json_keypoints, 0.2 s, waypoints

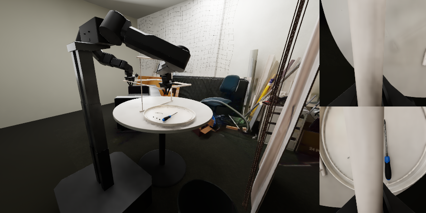R 384 -236 197, 9 2 -100, -1 -100 -3, 20. L 377 235 220, 9 2 -100, 0 -100 -2, 24. Camera -384 -854 409, 71 63 -31, 67 -75 0
{"right": {"points": [372.9, -239.2, 316.3, 384.5, -216.2, 197.4, 383.9, -256.4, 196.3]}, "left": {"points": [366.0, 232.5, 339.6, 376.9, 213.1, 219.7, 376.8, 256.7, 220.5]}}

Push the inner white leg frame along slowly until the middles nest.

{"right": {"points": [359.7, -240.6, 304.7, 364.1, -223.6, 184.3, 363.8, -263.8, 185.4]}, "left": {"points": [354.7, 237.3, 299.8, 358.0, 222.5, 178.8, 357.2, 266.5, 181.4]}}
